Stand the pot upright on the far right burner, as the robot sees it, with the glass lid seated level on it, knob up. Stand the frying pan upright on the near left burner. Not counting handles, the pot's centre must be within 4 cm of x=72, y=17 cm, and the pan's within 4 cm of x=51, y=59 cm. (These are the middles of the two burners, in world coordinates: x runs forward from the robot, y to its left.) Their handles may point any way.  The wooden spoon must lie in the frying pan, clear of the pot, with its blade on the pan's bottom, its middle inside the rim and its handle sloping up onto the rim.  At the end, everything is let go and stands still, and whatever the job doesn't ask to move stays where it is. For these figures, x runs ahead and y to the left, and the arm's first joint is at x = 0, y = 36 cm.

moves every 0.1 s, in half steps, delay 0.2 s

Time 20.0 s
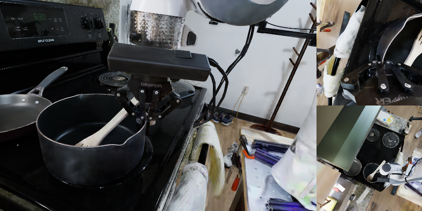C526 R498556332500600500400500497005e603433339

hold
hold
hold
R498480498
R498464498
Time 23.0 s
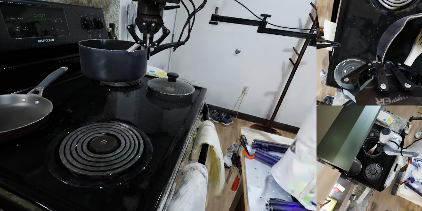C526 R494532399503600500400503500005e598433352

R468484593501500506495
R468484593
R468484593502500504495
R468484593
R468484593502500504495
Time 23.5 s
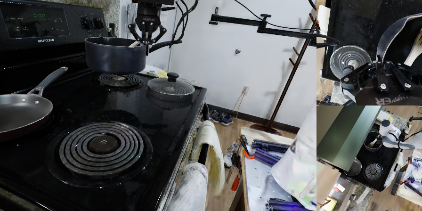C526 R492532415502600499400502502005e593435359

R466484593
R465484595501500506495
R465486595501500506495
R465488595
R464502591
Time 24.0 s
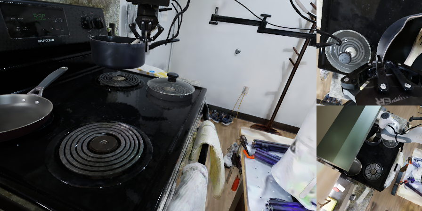C526 R490533434502600499400502505005e586440368

R464512587504500504495
R465534573
R467550559
R468560539503496506495
R467558527503496506495
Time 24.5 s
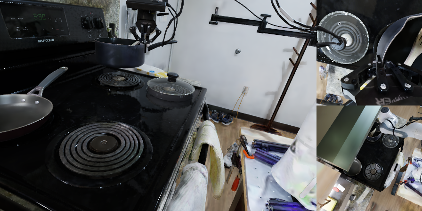C526 R489538450503600498400503507005e580445377

R468546517505496508495
R469532513507496509495
R471520509507496509495
R475512508507496509495
R477506506507496509495
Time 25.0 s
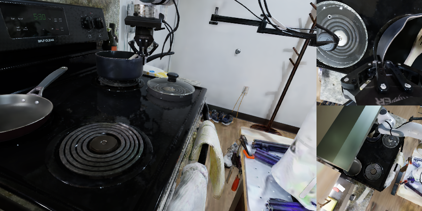C526 R488551453504600496400504507005e575450383

R478504504507496509495
R480504504507496509495
R482508502507496509495
R484512501507496507495
R486512499505496507495
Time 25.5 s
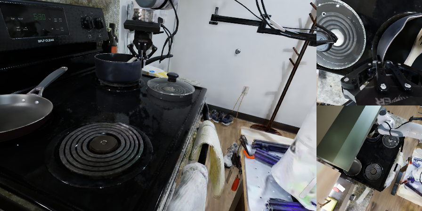C526 R487554454503600497400504507005e574452384

R488510497505496507495
R490508495506496505495
R490508495506496505537
R490508495506496505537
R491508493506496505536
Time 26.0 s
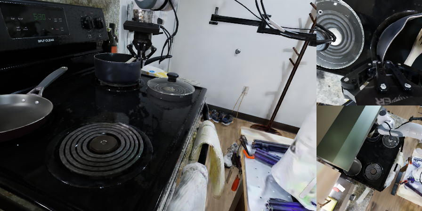C526 R486555455502600498400502507005e574452384

R495508492504498502527
R501508490502498500519
R505504492500500500510
R507498495
R506496497
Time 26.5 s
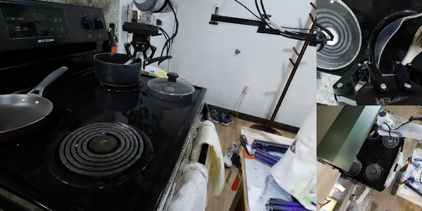C526 R484556455500600500400500506041e574452384

R504494498
R500496498
hold
R496502498
R496502498
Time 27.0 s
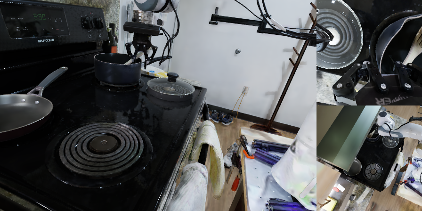C526 R485556454501600500400501506042e574451383

R496502498
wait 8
R500484500
R500466502
R495440492
R492416481
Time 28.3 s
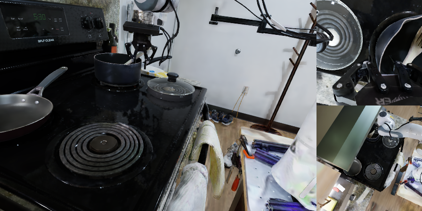C526 R485555454500600500400500506042e574451383

R480420456
R469434437
R461460420
R457480414
R457492414
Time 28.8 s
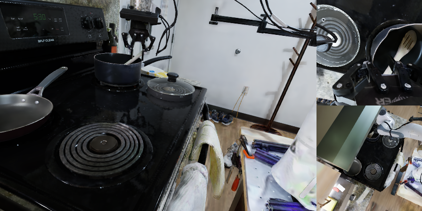C526 R481545449499600500400499504042e575449379

R461496414
R465496417500504498500
R467496417502502498500
R469498419500498502500
R469498419500496504500
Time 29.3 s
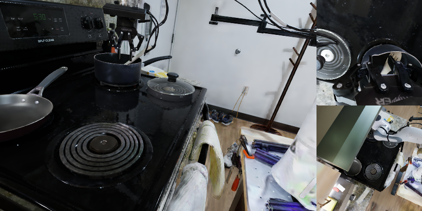C526 R470544432499600498400499503042e573448375

R467498421499490508500
R463500420499486512500
R461502418497480516500
R461504418496474520500
R463506418494468524500
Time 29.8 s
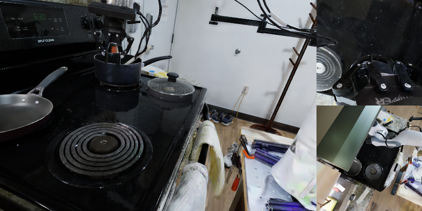C526 R462545416496600496400496496042e571448372

R465508421494464526500
R467508423492460527500
R468508427492458527500
R470508431491458529500
R470508433491458529500
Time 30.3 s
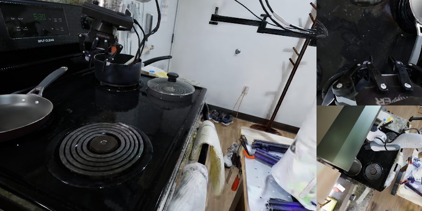C526 R452547400483598487405480474042e571447370

R468510433491456529500
R466510435491456529500
R460514432491456531500
R458516436491458529500
R468514455494470522500
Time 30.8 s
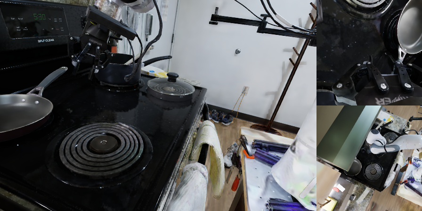C526 R446549387473593475419464453042e572447371

R469514463494478518500
R469510467497484516500
R467506467497488514500
R469504469497490512500
R474500480497492510500
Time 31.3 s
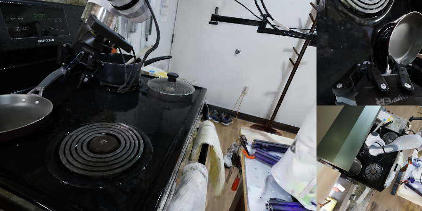C526 R441553376467588465436452439042e569450373

R475498486497496508500
R475498490497498506500
R475498490497500506500
R473498490497500506500
R471500487499500506500
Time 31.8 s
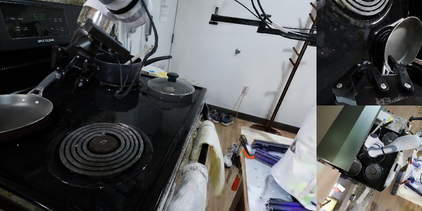C526 R439555371467587462440450437042e568451374

R471500487
R475498490
R476496494
R480494498
R480492502
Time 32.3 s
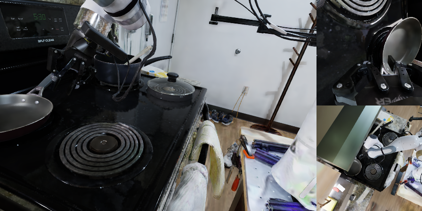C526 R437556369466586462441449437042e566452374

R482492502
R482492502
R486496501
R490498501
R496500502
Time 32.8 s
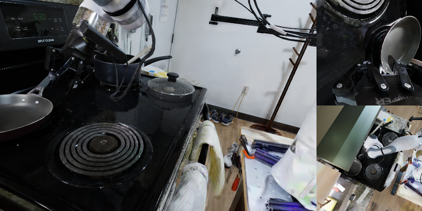C526 R436555369465586462442448437042e566453374

hold
hold
R504500504
R504500504
R504500502
hold
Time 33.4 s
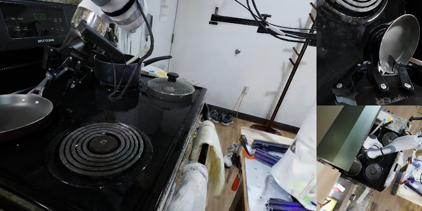C526 R434555368464585462442448437042e565453375

hold
hold
R495514488
R490526477
R483538470
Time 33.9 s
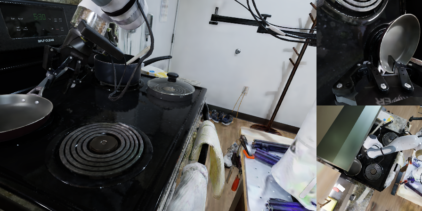C526 R435555369464585462442448437042e566453375

R481542470
R478540474
R480534480
R481522488
R483518492
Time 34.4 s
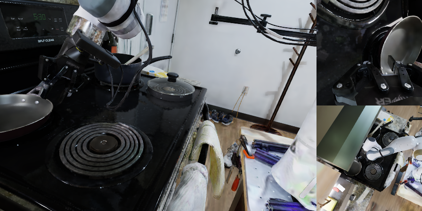C526 R433561364465585461442448438042e563456376

R484516495
R484516495
R485518493
R484518495
R488514497
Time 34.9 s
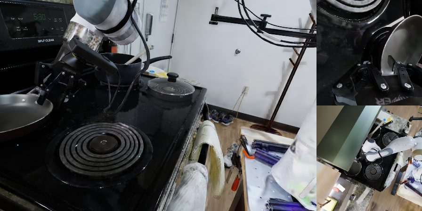C526 R431564362465585461442447438042e560458376

R490508501
R492504503502500500460
R494502503502500500460
R494502503502500500461
R496502502502500500470
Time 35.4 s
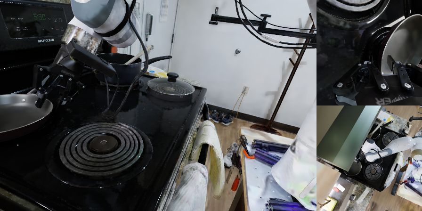C526 R430565361465585461442447438035e559459376

R498502500502500500479
R500500500500500500488
R500500500500500500495
R500498500500500500495
R502480500500500500495
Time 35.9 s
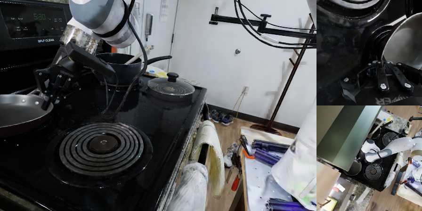C526 R430566362465585462442448437005e559459375

R502464500
R520446500500498500495
R536428499500496500495
R564428498500492500495
R591436496498490500495
R611448492498486500495
R621460489500484502495
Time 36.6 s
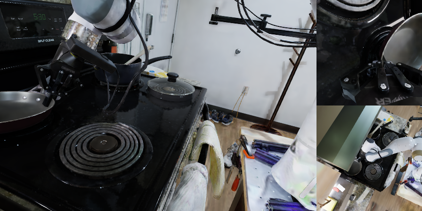C526 R432562362465586462442448436005e561457375

R625466489500484502495
R626468487500484502495
R624470487502486502495
R624470487502486502495
R622470487502486502495
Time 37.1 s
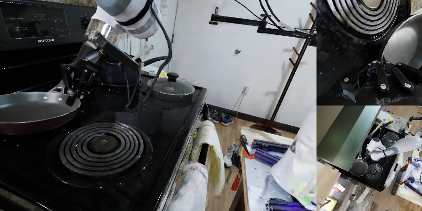C526 R449561362469585458447448433005e571448373

R621470489502484502495
R621472491504484502495
R619472491504486502495
R613478490504486502495
R603482491504488502495
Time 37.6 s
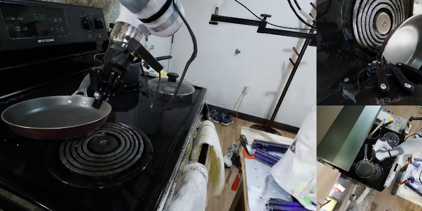C526 R466560361472585455452447430005e581441367

R589486492504490502495
R567496492502492504495
R549502492502494504495
R535506493500494504495
R524506496
